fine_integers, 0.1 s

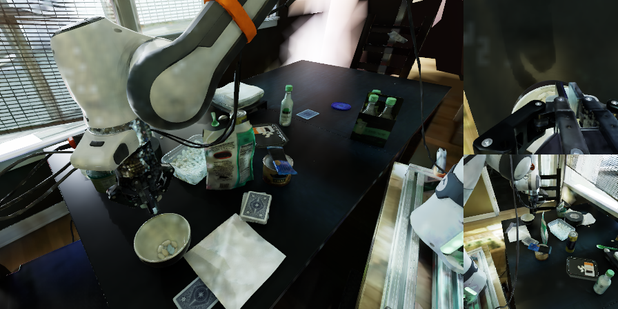R 529 329 96, -3 -2 -100, -29 -96 3, 10. Camera 185 486 467, 50 -64 -58, -80 -59 -3
52875,32945,9613,30819,-4532,-414,1013

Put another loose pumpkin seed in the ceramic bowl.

49910,35477,9172,30968,-4837,-8,3
